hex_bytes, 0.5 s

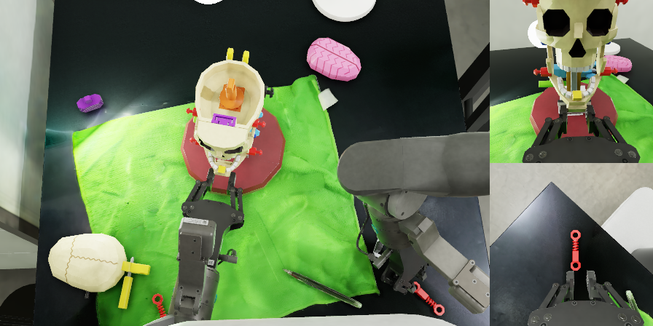R 248 841 89, 34 88 -34, -70 -1 -72, 17. L -34 800 233, 19 14 97, 98 1 -19, 24. Camera 891, 0 95 31, 100 0 0

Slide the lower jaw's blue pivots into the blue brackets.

8347CC83A80083E830C7B800800800800800800FFF
